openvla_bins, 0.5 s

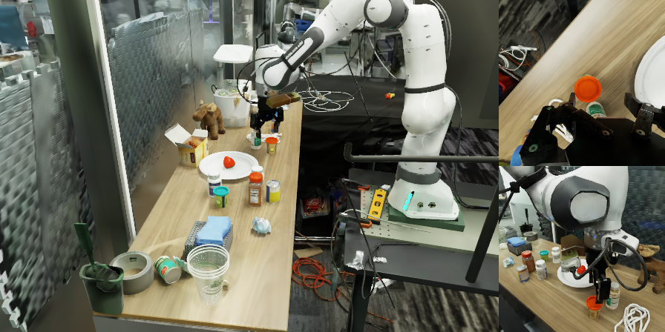R 70 -120 1666, 3 90 44, -80 29 -53, 79. Camera 769, 0 -88 -48

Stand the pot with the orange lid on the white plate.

135 131 135 130 128 130 245
